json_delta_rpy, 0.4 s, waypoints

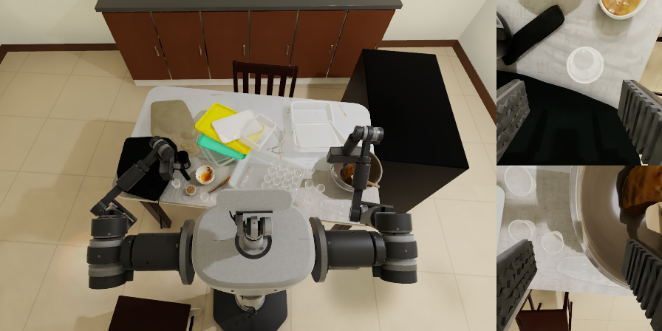R 484 -434 199, 2 -1 -100, -3 -100 1, 57. L 496 395 123, -1 0 -100, -100 -3 1, 57. Camera -179 15 1399, 49 -1 -87, -2 -100 0

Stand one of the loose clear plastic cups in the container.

{"right": {"position": {"x": -0.1, "y": 0.0, "z": -0.1}, "grip": 0.70}, "left": {"position": {"x": -2.6, "y": -0.8, "z": -15.4}}}
